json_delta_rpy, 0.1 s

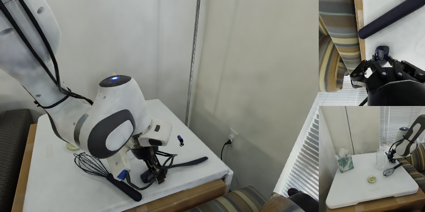R 709 -119 12, 30 -16 -94, 51 86 1, 54. Camera 310 -354 477, 77 46 -44, 54 -84 6

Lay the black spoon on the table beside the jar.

{"arm": {"grip": 0.15}}
